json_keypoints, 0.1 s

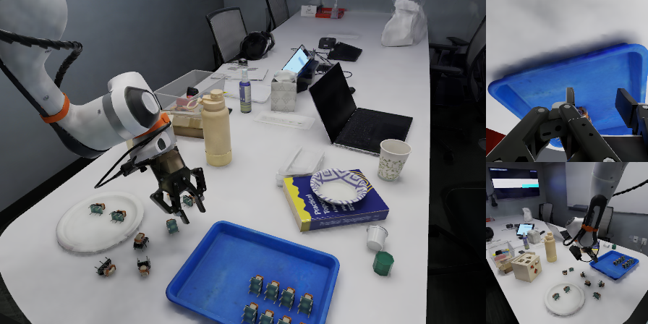R 489 -41 109, -15 -47 -87, 92 -38 5, 46. Camera 20 -385 641, 76 34 -56, 38 -92 -4
{"arm": {"points": [507.6, 15.5, 213.7, 458.8, -28.3, 107.9, 520.1, -53.6, 110.9]}}

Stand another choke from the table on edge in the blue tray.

{"arm": {"points": [543.5, 73.1, 198.9, 492.0, 53.7, 87.3, 546.6, 16.5, 88.1]}}
